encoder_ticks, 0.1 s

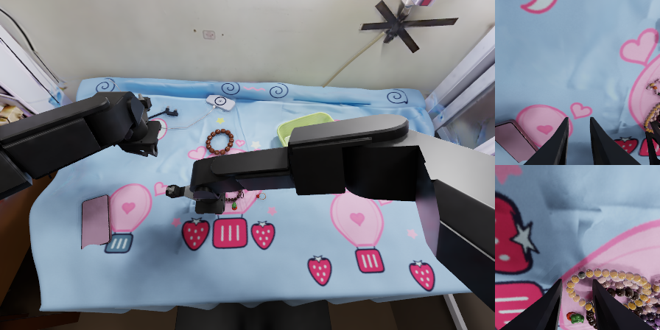R joints -52 -3 104 -70 -54 4 68, 426 114 12, 1 1 -100, 100 -1 1, 31. L joints 47 -45 -71 91 73 42 -72, 537 282 103, 0 -1 -100, 0 -100 1, 22. Torso joints 60. Base. Camera 220 25 599, 49 0 -87, 0 -100 0
1456,2014,3235,1257,1439,2099,2819,31,2583,1532,1235,3078,2877,2530,1230,22,60,0,0,2048

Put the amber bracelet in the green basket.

1457,2015,3236,1255,1439,2097,2819,31,2583,1532,1235,3078,2877,2530,1230,21,60,0,0,2048
